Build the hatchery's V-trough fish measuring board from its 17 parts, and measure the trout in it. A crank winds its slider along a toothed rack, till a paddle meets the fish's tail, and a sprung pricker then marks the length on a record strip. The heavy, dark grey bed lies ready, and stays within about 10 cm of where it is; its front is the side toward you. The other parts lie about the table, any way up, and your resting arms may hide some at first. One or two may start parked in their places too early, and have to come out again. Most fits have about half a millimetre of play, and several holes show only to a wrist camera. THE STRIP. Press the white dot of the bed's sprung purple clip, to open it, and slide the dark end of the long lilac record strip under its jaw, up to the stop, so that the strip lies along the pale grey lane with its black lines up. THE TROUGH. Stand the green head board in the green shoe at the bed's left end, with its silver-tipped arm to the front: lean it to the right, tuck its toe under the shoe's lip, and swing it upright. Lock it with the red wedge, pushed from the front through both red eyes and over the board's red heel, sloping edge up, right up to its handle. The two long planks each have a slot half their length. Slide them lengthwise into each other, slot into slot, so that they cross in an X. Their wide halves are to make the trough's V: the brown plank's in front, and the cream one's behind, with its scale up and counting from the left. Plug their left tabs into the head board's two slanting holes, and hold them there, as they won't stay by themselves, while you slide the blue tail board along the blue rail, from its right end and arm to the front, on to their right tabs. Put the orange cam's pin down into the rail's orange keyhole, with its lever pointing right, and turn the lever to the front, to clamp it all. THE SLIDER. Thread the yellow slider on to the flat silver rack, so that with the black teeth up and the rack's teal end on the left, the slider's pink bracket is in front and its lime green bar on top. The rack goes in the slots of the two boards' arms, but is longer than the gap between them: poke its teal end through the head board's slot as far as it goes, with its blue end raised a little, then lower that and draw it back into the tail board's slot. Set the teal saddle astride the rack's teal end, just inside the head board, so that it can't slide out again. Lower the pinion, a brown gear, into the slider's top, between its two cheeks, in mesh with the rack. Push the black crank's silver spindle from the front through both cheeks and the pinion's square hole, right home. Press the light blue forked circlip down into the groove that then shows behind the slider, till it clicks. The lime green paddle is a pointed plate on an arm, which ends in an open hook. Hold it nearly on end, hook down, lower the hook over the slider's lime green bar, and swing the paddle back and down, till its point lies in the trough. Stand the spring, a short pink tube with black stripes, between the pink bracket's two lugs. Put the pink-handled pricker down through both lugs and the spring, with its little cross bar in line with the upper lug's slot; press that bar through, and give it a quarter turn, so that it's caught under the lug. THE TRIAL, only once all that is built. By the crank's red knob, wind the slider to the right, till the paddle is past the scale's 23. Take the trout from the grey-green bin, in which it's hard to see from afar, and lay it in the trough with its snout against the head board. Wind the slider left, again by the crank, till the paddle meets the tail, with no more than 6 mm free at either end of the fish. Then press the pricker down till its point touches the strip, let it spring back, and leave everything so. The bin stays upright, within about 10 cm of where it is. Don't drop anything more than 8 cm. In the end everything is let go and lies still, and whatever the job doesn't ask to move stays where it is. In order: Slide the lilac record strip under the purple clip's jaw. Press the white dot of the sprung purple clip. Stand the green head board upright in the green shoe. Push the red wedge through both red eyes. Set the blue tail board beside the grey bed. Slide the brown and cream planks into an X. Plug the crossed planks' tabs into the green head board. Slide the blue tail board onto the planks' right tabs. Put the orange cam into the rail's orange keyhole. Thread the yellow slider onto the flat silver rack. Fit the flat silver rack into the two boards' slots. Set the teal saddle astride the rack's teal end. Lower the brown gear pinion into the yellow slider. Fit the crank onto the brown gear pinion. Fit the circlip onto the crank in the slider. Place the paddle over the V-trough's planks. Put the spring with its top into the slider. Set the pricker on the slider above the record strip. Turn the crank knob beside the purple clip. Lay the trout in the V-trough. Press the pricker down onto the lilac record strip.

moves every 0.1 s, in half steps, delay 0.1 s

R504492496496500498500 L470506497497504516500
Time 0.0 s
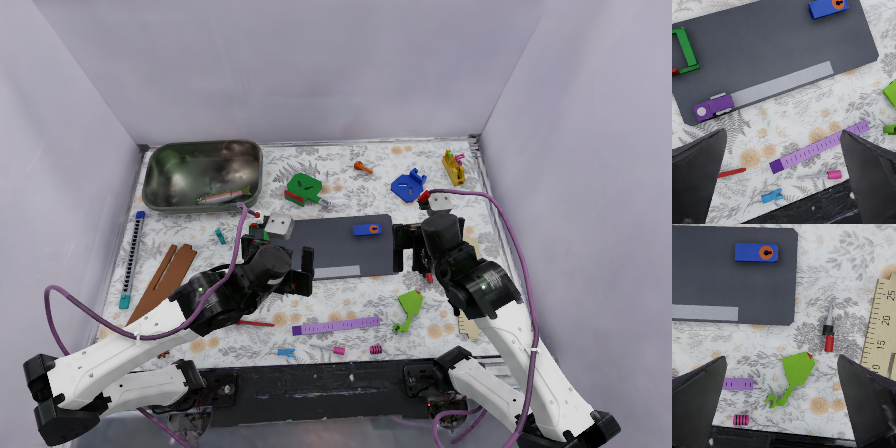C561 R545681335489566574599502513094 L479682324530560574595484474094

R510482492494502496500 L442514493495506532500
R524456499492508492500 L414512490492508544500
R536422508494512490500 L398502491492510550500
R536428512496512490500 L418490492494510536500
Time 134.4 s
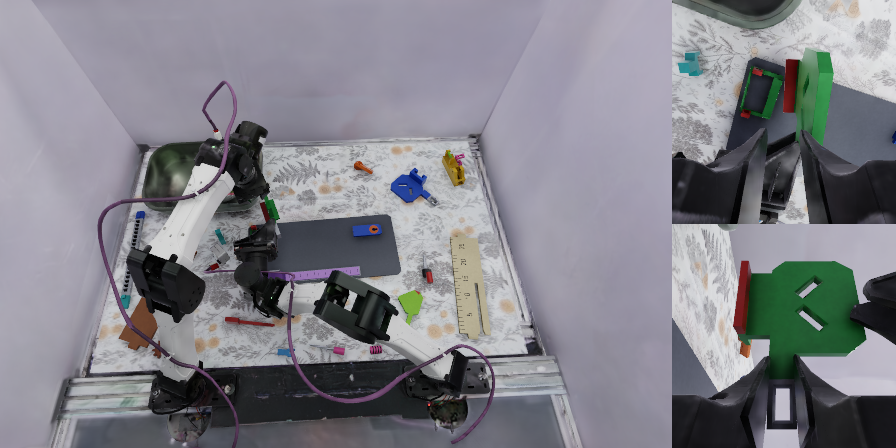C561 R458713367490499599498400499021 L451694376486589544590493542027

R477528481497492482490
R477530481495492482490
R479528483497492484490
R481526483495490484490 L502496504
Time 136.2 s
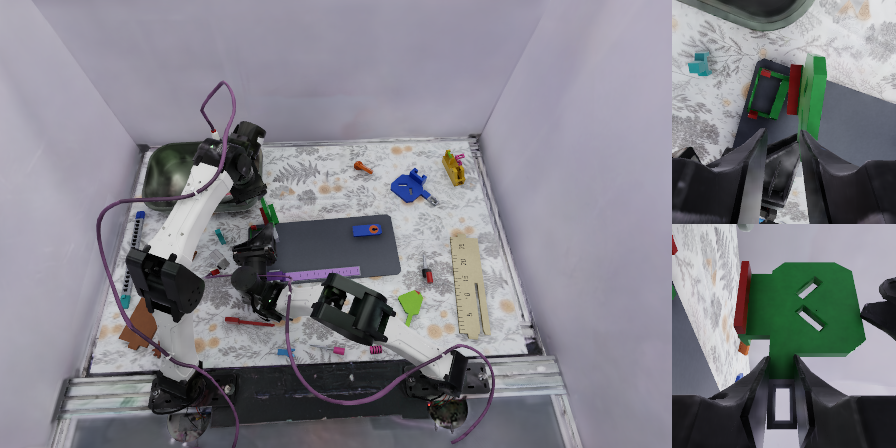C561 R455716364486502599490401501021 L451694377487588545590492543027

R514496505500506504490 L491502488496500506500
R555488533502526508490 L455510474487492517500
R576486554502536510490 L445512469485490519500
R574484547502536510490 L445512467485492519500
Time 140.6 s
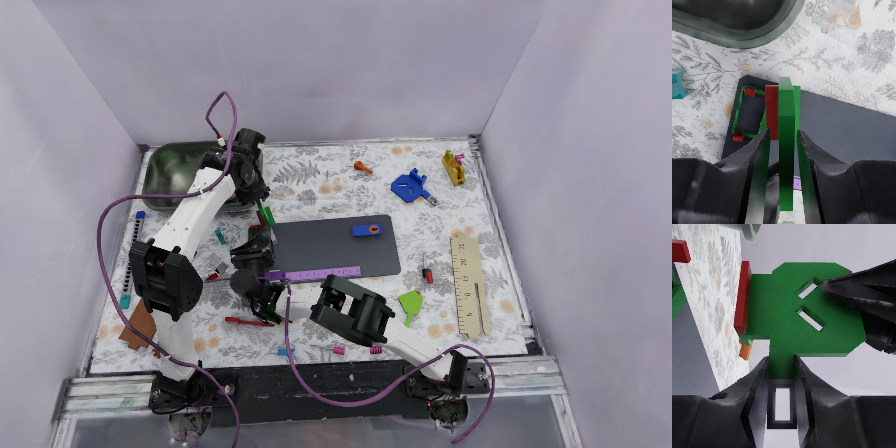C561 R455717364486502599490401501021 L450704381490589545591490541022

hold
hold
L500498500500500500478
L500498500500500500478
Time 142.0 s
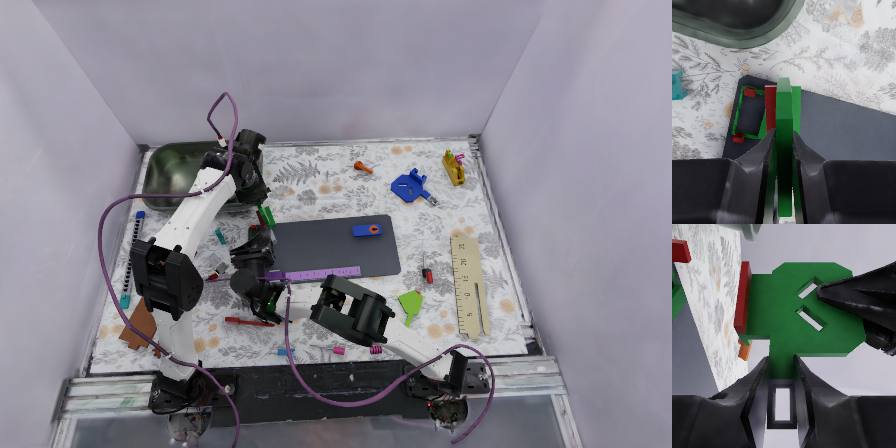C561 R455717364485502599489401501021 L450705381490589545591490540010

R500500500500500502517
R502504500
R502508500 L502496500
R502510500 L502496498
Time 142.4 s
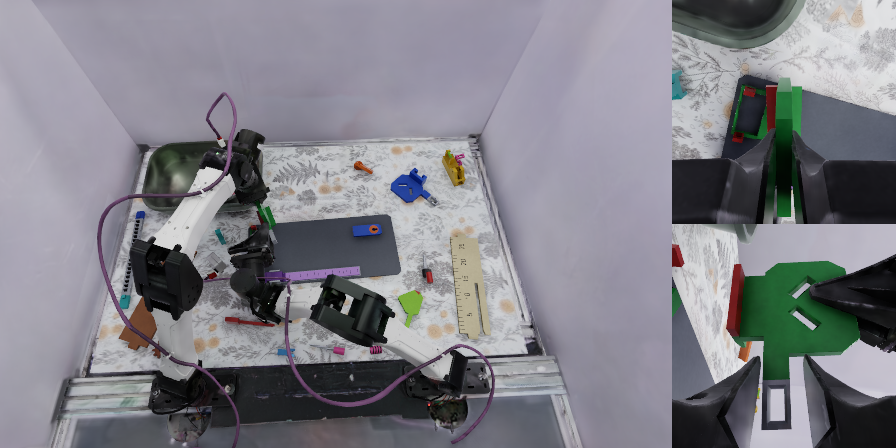C561 R454715364485501599491400500038 L450705381491589544591489541010

R502508500 L502496498
R507508482 L502496498
R511506468498502498500
R514506465
R514508461
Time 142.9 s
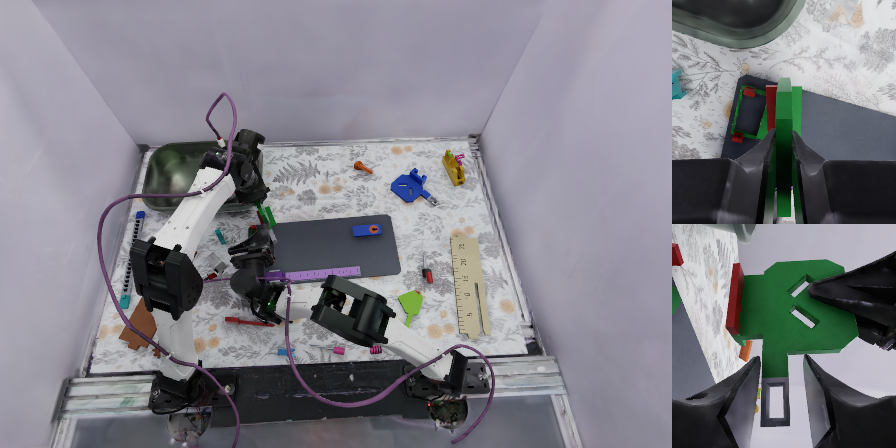C561 R454715363485501599492400500038 L450705381491589544591489541010

R514512463
R516514467 L502496502
R515514471 L502496502
R517512475500504496500
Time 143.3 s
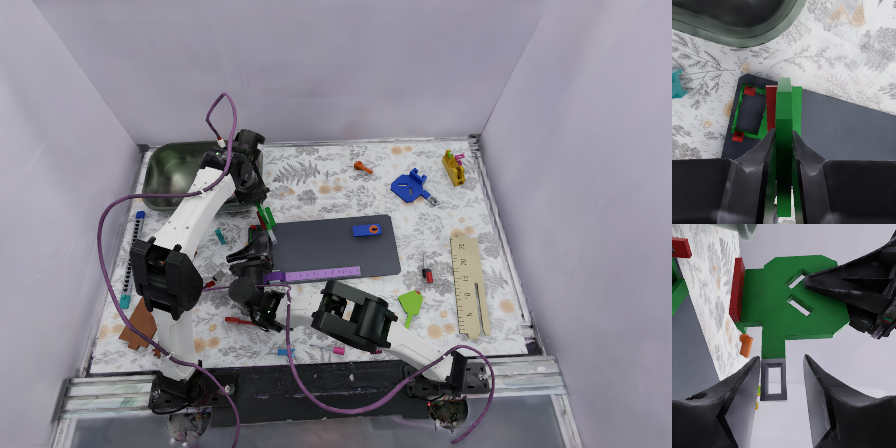C561 R454715358484502599492400500038 L450705381491589544591489541010

R517512477
R517512477
R515512479 L498496502
R515512483
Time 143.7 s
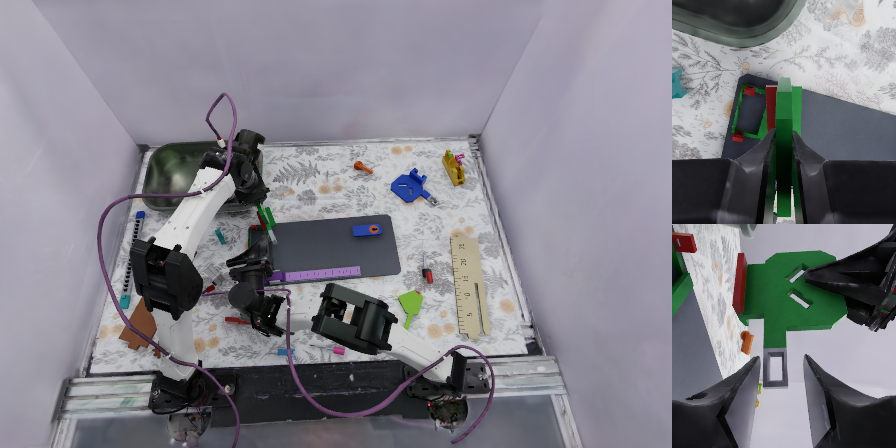C561 R454715355484501599492400500038 L450705381491589544591489541010

R515512489
R516512493498502494500
R516512495498502494500
R516512495498502494500
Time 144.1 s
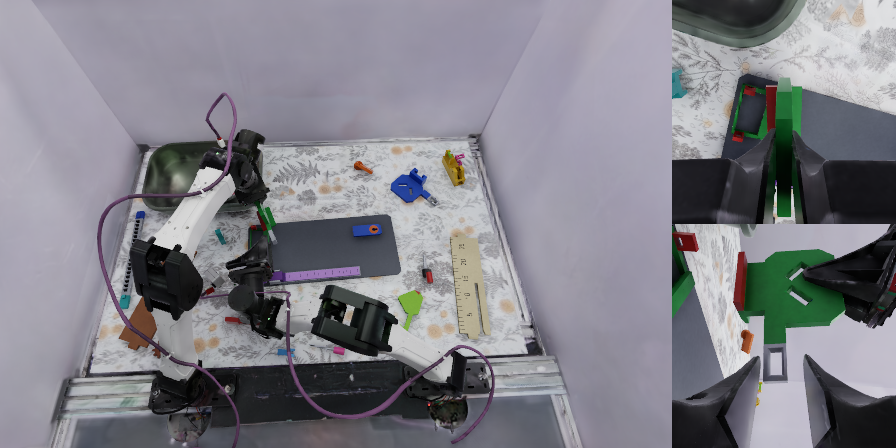C561 R455715354484501599492400500038 L450705381491589544591489541010

R512514495
R510514496
R508512496
R504508498
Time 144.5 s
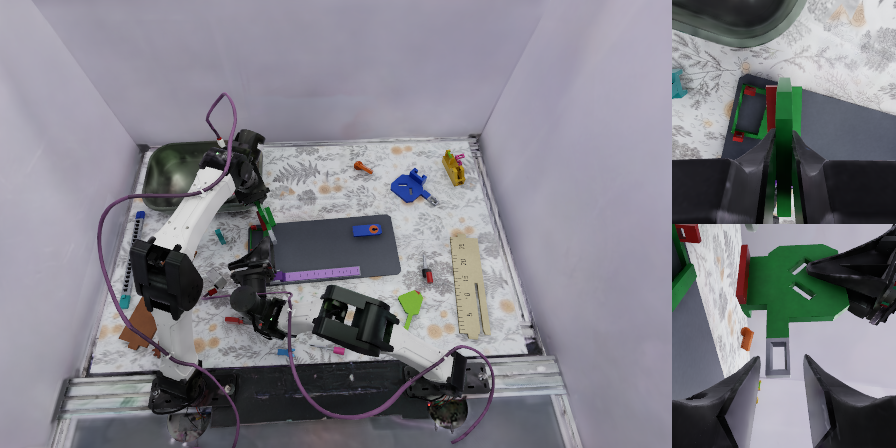C561 R456715353484502599491400501038 L450705381491589544591490541010

R502504498
hold
hold
hold
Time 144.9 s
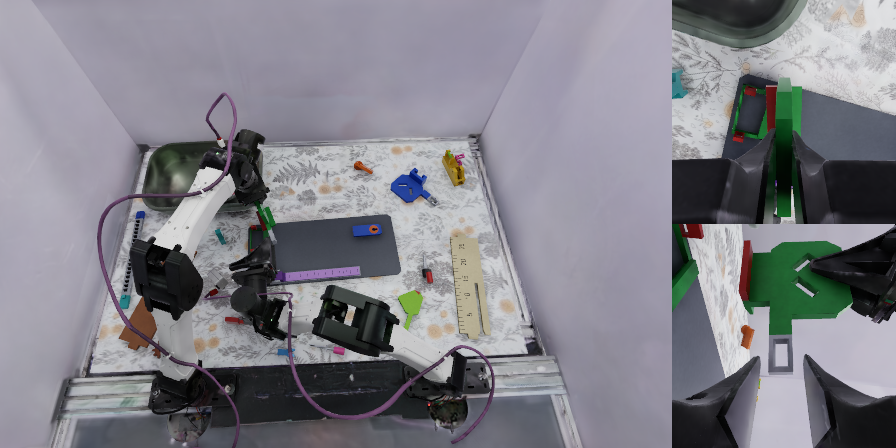C561 R456716353485502599490400501038 L450705381490589544591490541010

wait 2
R505500488500502500500
R507496474
R514484451498504498500
R517466431498504496500
R509436434498498504500
R500418446496494510500
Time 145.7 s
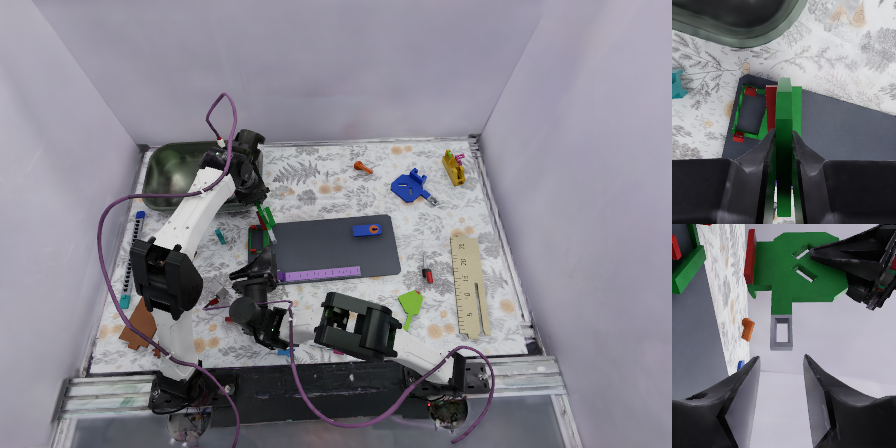C561 R458714345485503599489401501038 L450705381490589544591490541010

R500428466494492510500
R509452512489494516500
R522480553485494519500
R521502569483494517500
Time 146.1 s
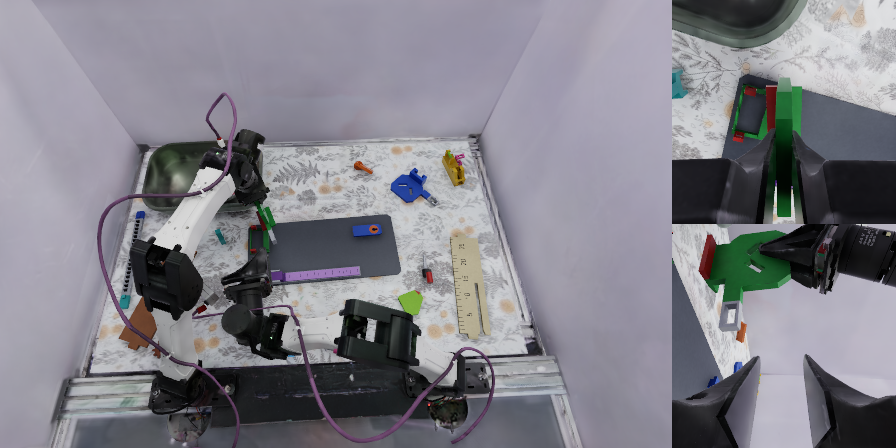C561 R457700339481502598501400503038 L450705381490589544591490541010

R528508585477492523500
R528502585475490531500
R515504557479488523500
R520502555477488529500
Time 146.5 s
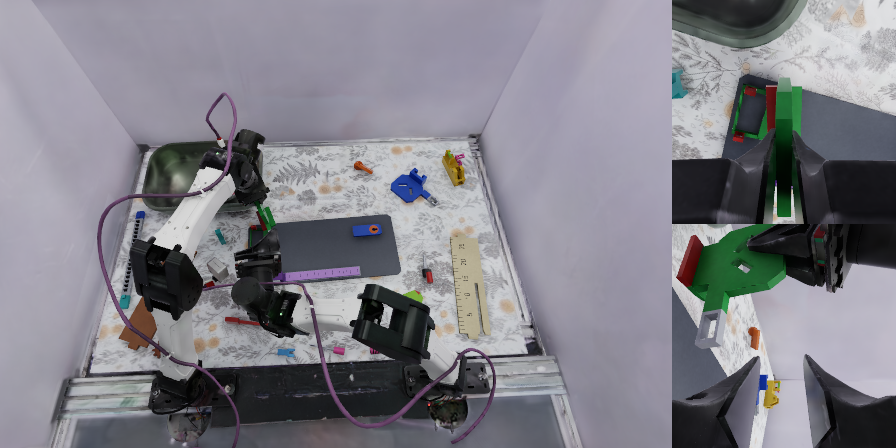C561 R463698351480508598514402511038 L450705381490589544591490541010

R522508555473488531500
R531516559466488535500
R543512566462490538500
R547512558462492542500
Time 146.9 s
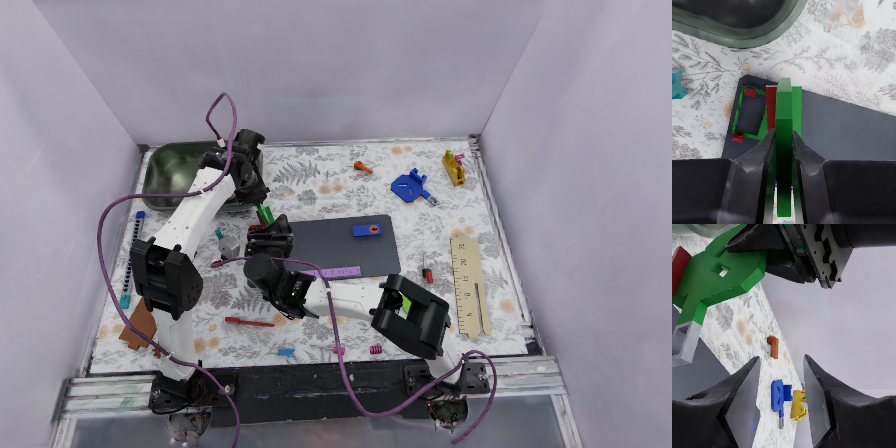C561 R467695359475514596531407522038 L450705381490589544591489541010

R542516546460492542500
R539522534458492542500
R539526528456494540500
R543528520456496540500
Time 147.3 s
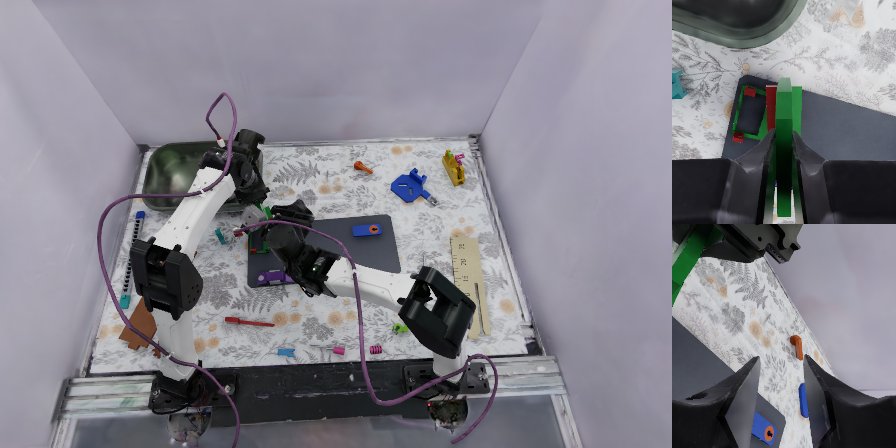C561 R476693368471523593550421535038 L450705381490589544591489541010

R545528516456498540500
R546528508454498540500 L500500494499508514491
R546526504454500540500 L499498486499516526491
R546526498454502540500 L499506478498524538491
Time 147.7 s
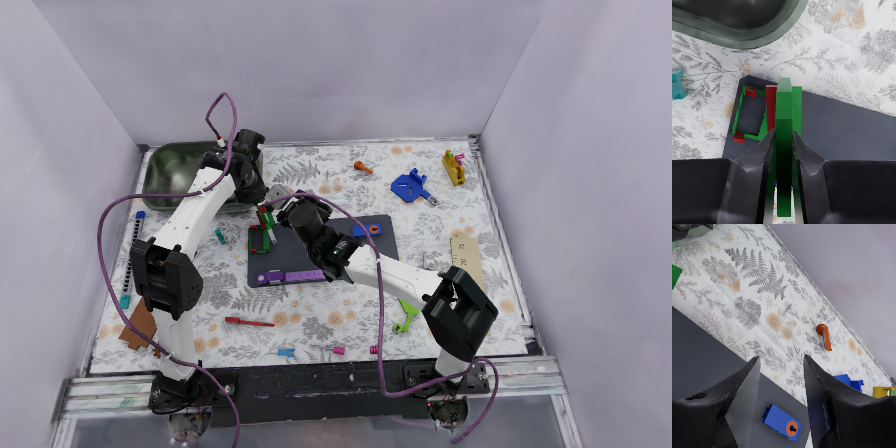C561 R484692371467532589566441546038 L450705381489589545591491541010

R544526492454502540500 L502518466494530546491
R543526486454504540500 L500528460492532550491
R543524482452504538500 L492538456490530554491
R541522478452506538500 L486544457490528552491
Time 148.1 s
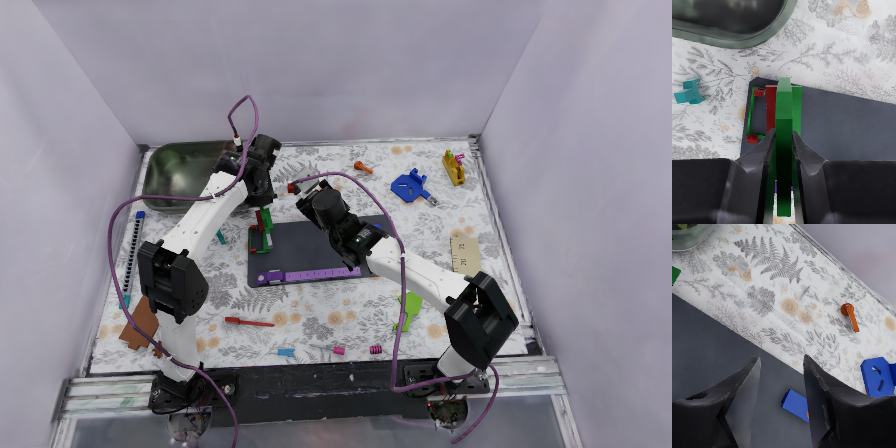C561 R492691372463541584578465551038 L453705378480586548596506528010

R541520474452506538500 L484544463490526550491
R539520470452508540500 L486546465490522542491
R540520466452508538500 L485548467490520536491
R538518462452508538500 L485538473493514526491
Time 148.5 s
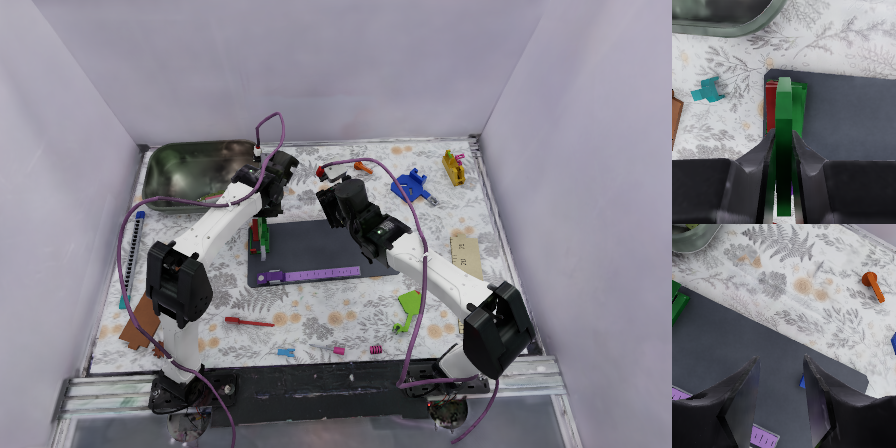C561 R500690370460548578586490550038 L454710373470583548596525516010

R536516460452508538500 L485528481493508520491
R534514458452510538500 L484514489497504514491
R532512455452510538500 L484510491497502512491
R530510453450510538500 L487512487495502512491
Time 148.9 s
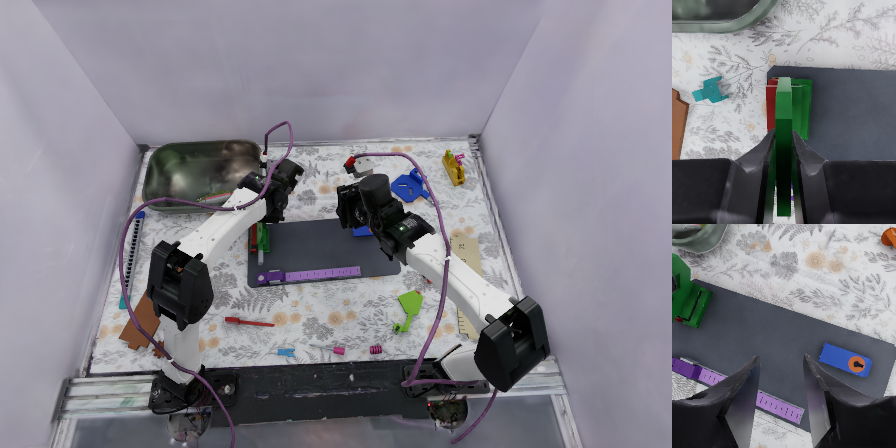C561 R507688366456553572589516542038 L454713372468581549595530512010

R530510451450510538500 L487514485493502512491
R528508451450512538500 L487516485494502510491
R526508449450512538500 L491512488494502508491
R514510459461506528500 L494508492496502504491
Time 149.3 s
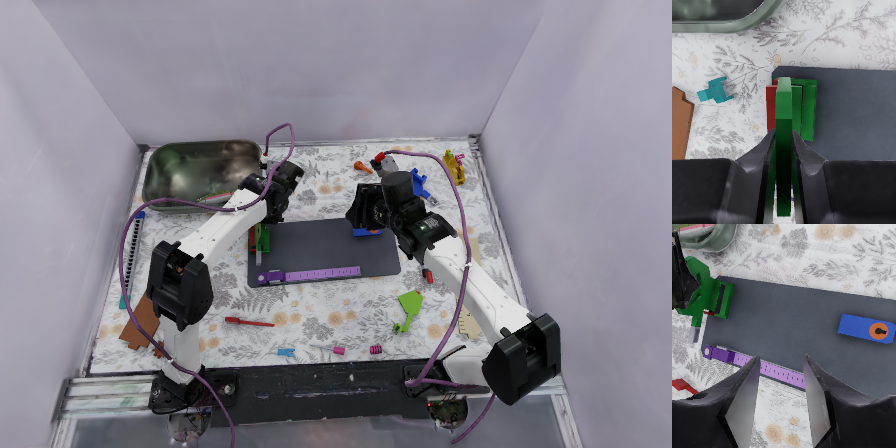C561 R513686361452557566587539530038 L453714371466581548594533511010

R512510460463506524500 L498502496
R508510464467504523500
R512510466467504523500
R511510474473504517500
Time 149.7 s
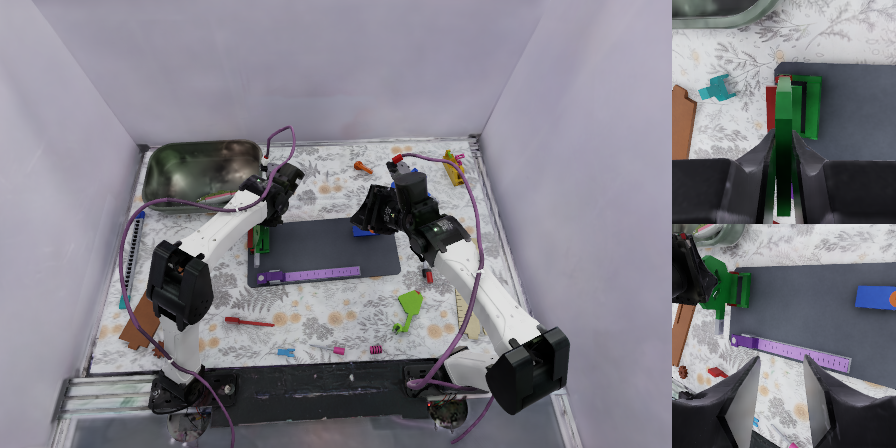C561 R516684356448560561582554518038 L452715371465581547593535510010

R509508478477502515500
R507510480479500511500
R509508482481502511500
R511508484481502511500
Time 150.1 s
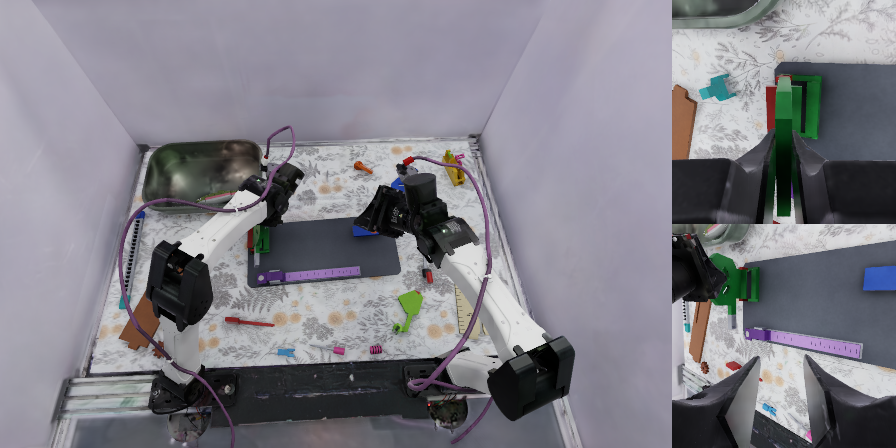C561 R518683354446560559579561511038 L452714371465581548593535510010

R511506484483502511500
R509508486486500509500
R504512490488498505500
R500514492490496504500
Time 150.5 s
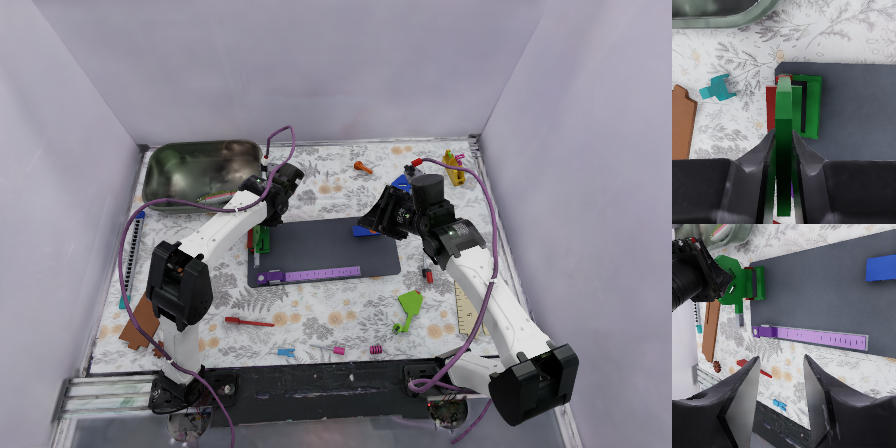C561 R520681353445560558576565506038 L452714370465581548593535510010

R498516494490496502500
R500516496490496502500
R500516496492496502500
R500516498492496502500
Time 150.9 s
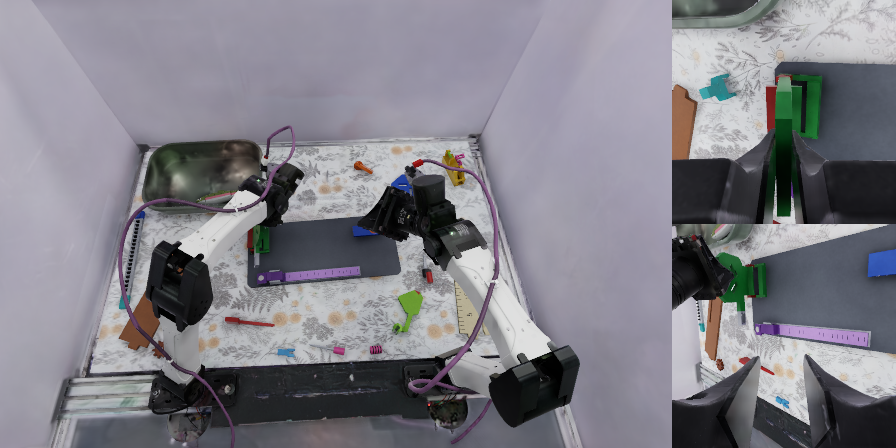C561 R520681352444560557575565505038 L452714370465581548593535510010

R498514500494496500500
R498514500
R498510502
hold
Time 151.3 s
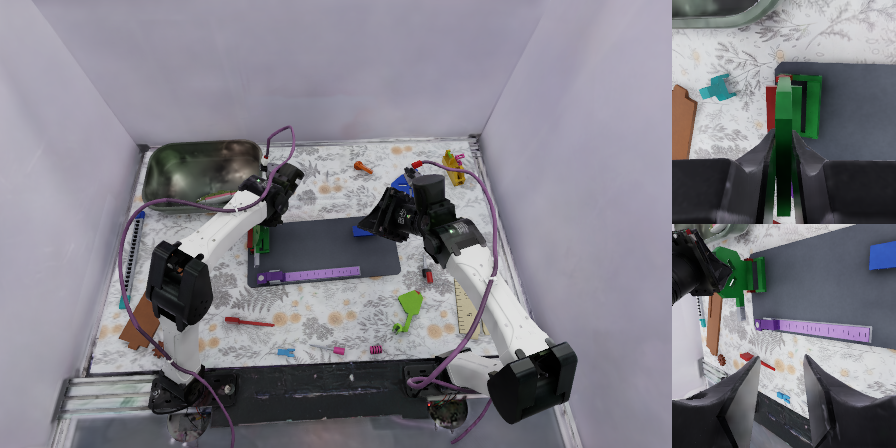C561 R519683352443562554575566503038 L452714370465581548593535510010

hold
hold
hold
hold
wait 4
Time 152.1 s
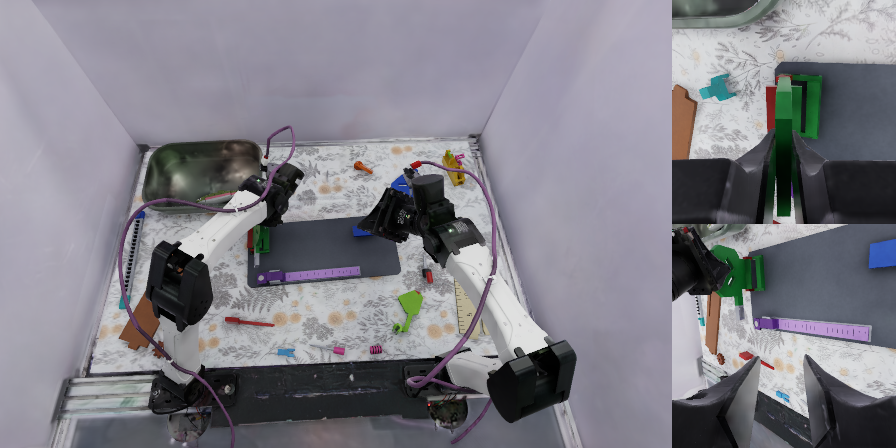C561 R519684352443562554575566504038 L452714370465581548593535510010

hold
L502504502
L502506504502498500491
L502510504
L502516504
L502518504
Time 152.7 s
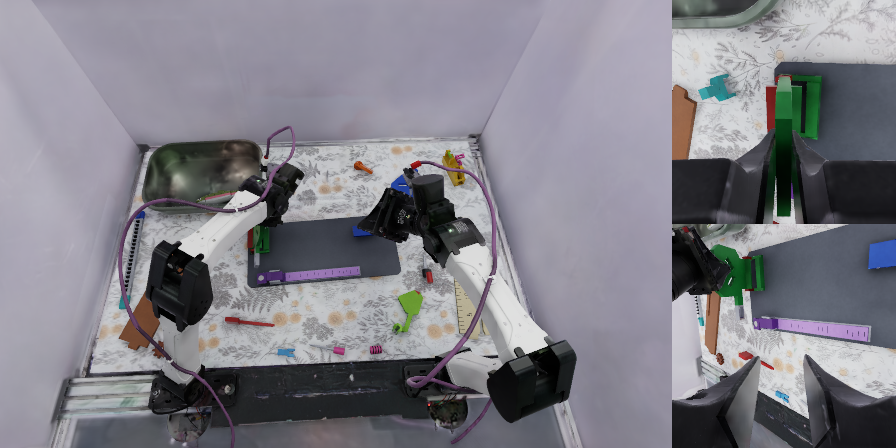C561 R519684352443562554575566504038 L452715370465581548593535510010

L502518506
L502520504
L500524504500498502491
L502524504
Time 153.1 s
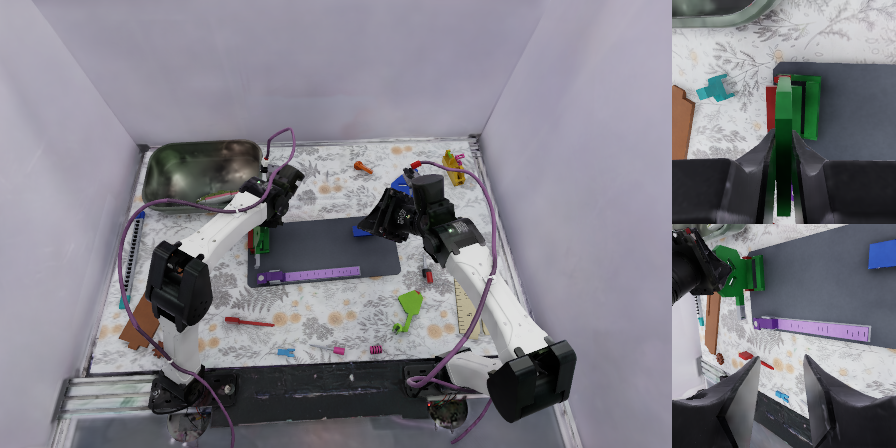C561 R519684352443562554575566504038 L452715370465580548593534510010

L502524504
L500524504
L500524504
L500524504
L500524504
L500522504
L500522504
L500522504
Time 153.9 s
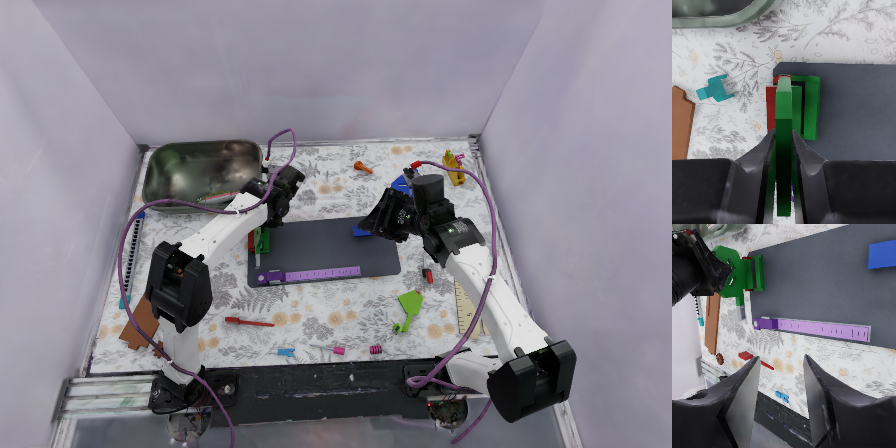C561 R519684352443562554575566504038 L452715370465580549593535510010

L500522504
L500522504
L500522504
L500522504
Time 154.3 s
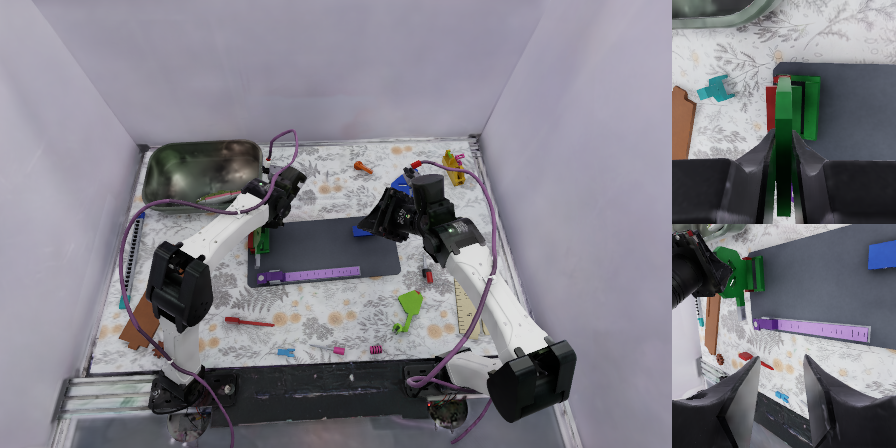C561 R519684352443562554575566504038 L453715370464579549593536510010

L500522504
L500522504
L500522504
L500522504
L496518504
L492516504
L490514506
L490512508
L490514508
L490514508
L490516510
L490518510
L492522508
L496526506
L496526506
L496526506
L496524504
L496524504
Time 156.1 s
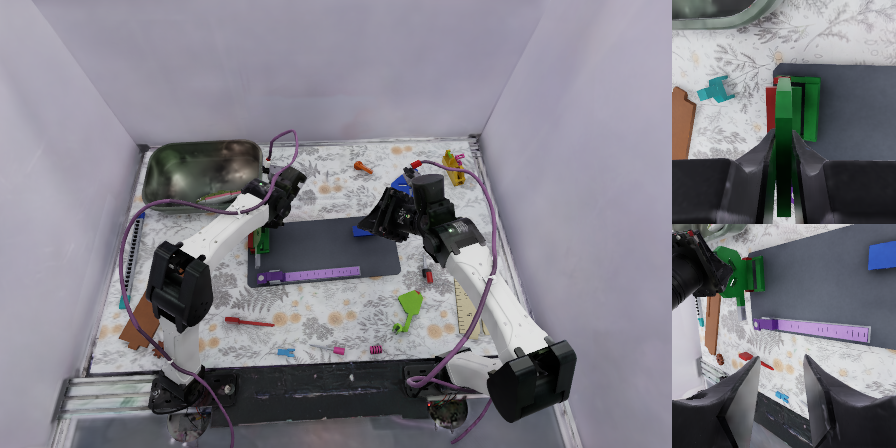C561 R519683352443562554575566504038 L453716370464579549593536510010

L496524504
L496524504
L496524504
L496524502
L496524502
L496524502
L496524502494498498491
L496524502494498498491
L496524502494498498491
L496520502496500498491
L496516504498500498491
L498512504500502498491
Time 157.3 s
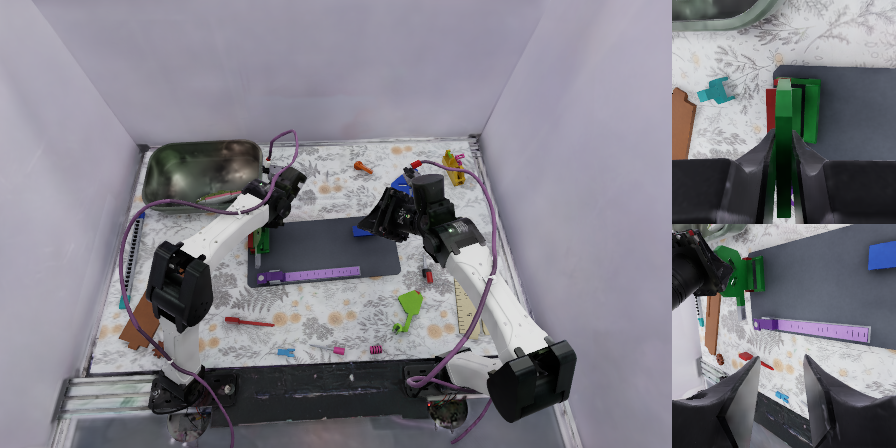C561 R519683352443562554575566504038 L453716371464579550593536511010

L498508500
L494510502
L490510502500500498491
L490512502
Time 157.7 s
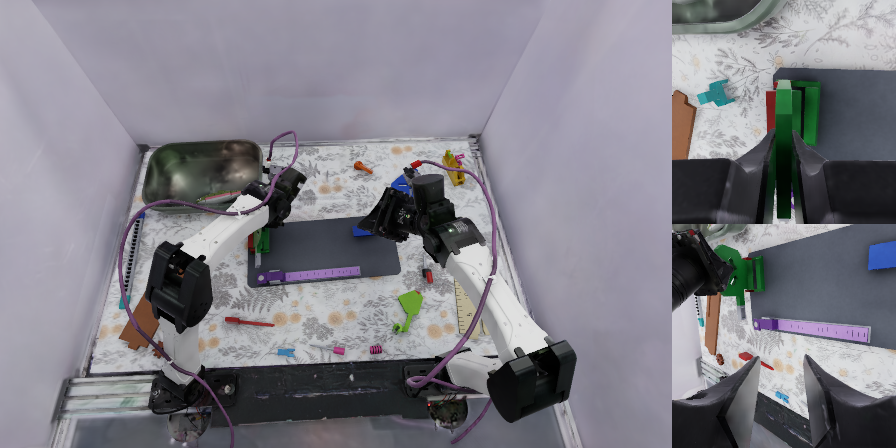C561 R519683352443562554575566504038 L452716371464578551593536511010

L490512502
L494516500
L496522496
L496520496
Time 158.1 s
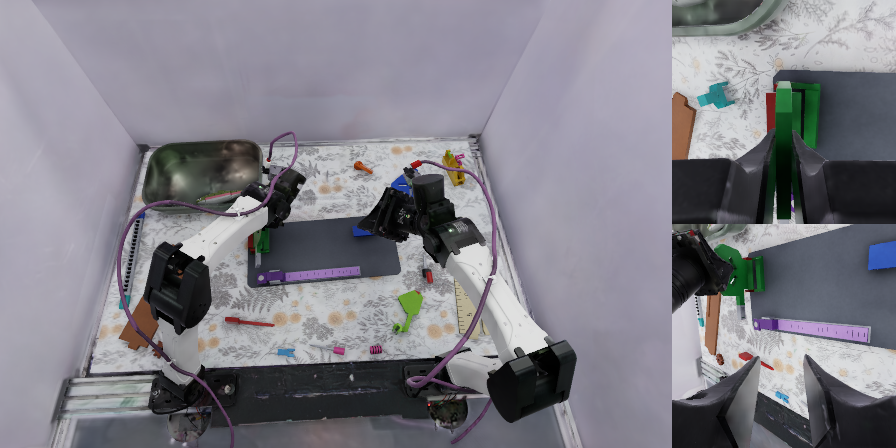C561 R519683352443562554575566504038 L452716371464577552593536511010

L498520496494500498491
L498520494492500496491
L498518492492500496491
L498518492492500496491
L498518492492500496491
L498518492492500496491
L498518492492500496491
L498518492492500496491
L498518492492500496491
L498518492492500496491
L498518492492500496491
L498518492492500496491
L498518492492500496491
L500512498500502496491
L502508502506504498491
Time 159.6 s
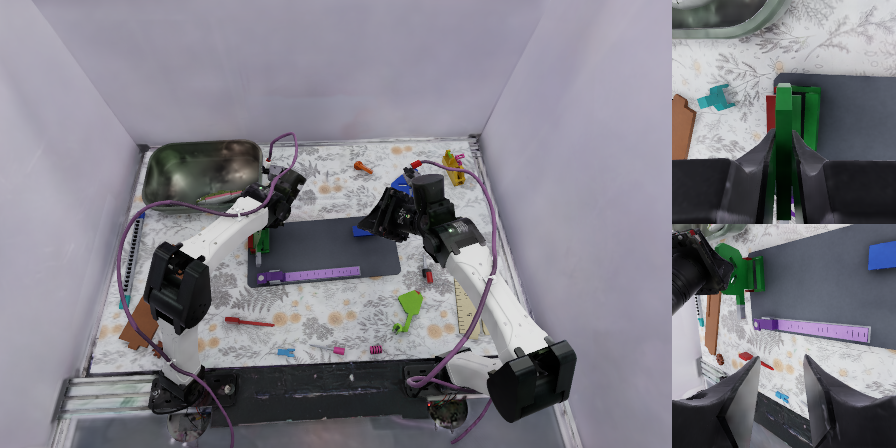C561 R519683352443562554575566504038 L452716372463576553592536512010

L502504496510506498491
L500502490510508498491
L500502492506506498491
L496506496
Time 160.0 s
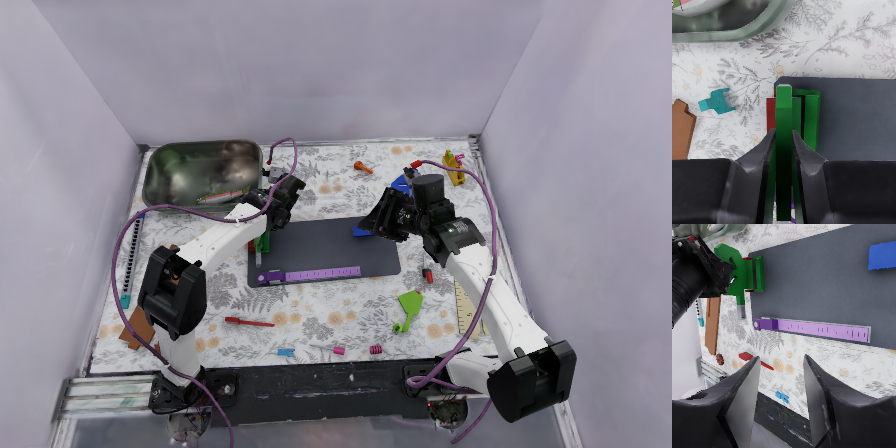C561 R519683352443562554575566504038 L452716371464573559593536512010

L492510500
L492512502
L492512502
L494516498
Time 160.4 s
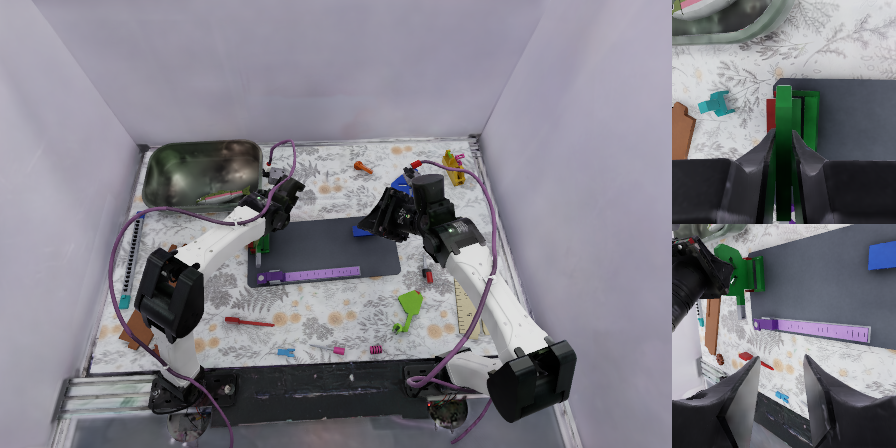C561 R519683352443562554575566504038 L452717371465572560593535511010

L496512494
L498502494
L496496494
L496492494
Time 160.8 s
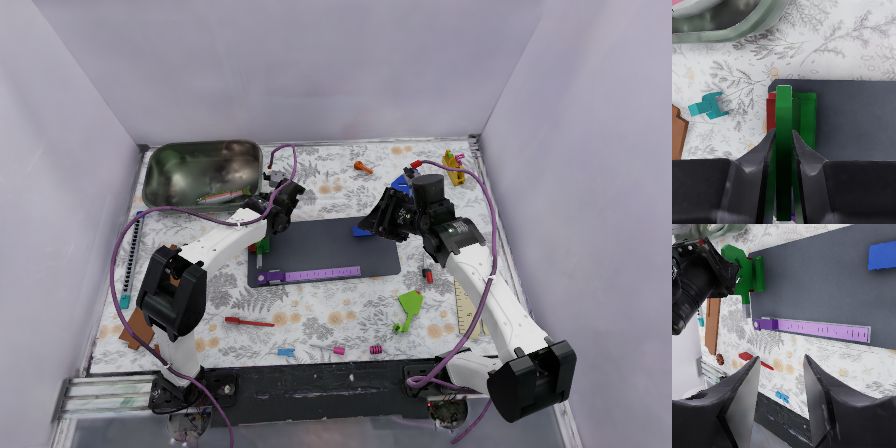C561 R519683352443562554575566504038 L452720372465572560593535511010

L496492494
L498492494
L496492494
L496492494
L498492494
L498492494
L498492494
L498492496
L500492496
L500492496
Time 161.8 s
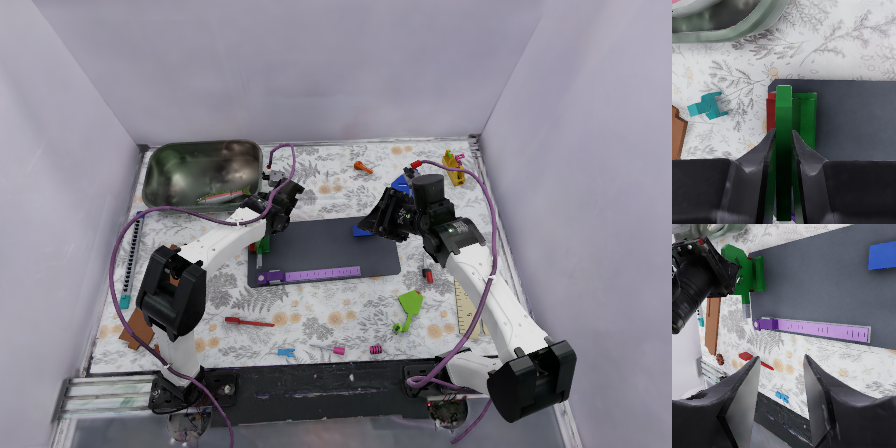C561 R519683352443562554575566504038 L452720372466573560593535511010

L500492496
L500494496
L500494496
L500494496
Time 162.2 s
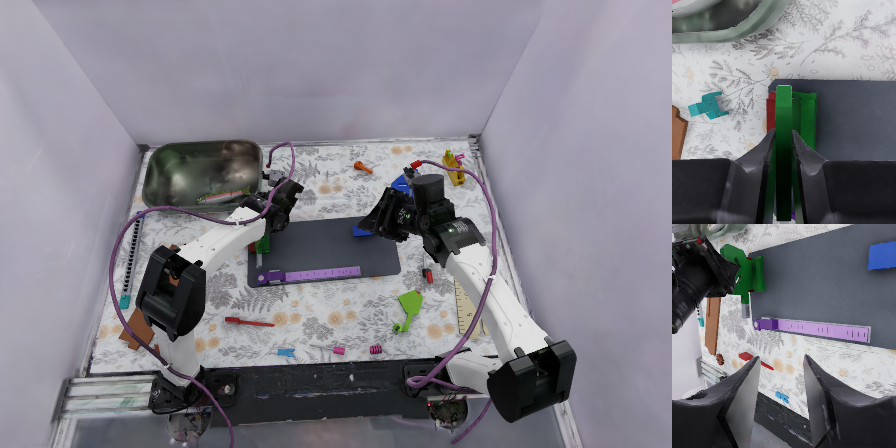C561 R519683352443562554575566504038 L452719372466573560593534511010

L500496496
L498496496
L498496496
L496496496
L498498496
L498498498
L498498496
L496498498
L498498498
hold
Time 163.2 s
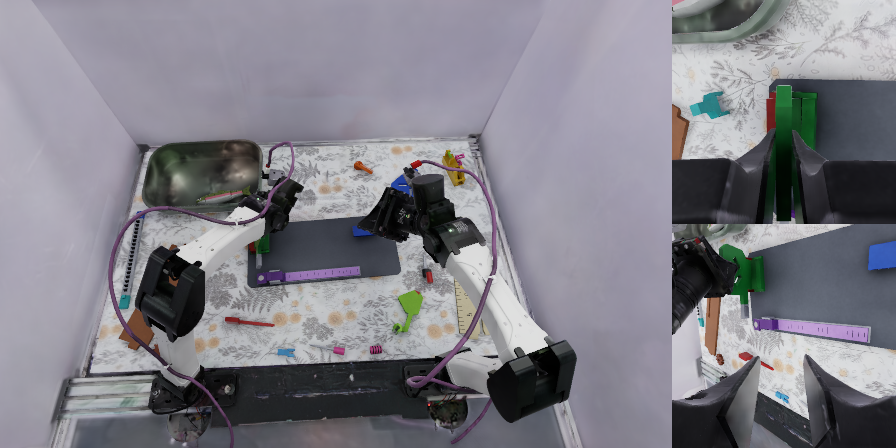C561 R519683352443562554575566504038 L452718372466573560593534511010

L498504498
L498504498
L500504500504502500491
L504506504508504500491
L502510498508504502491
L502514496508506502491
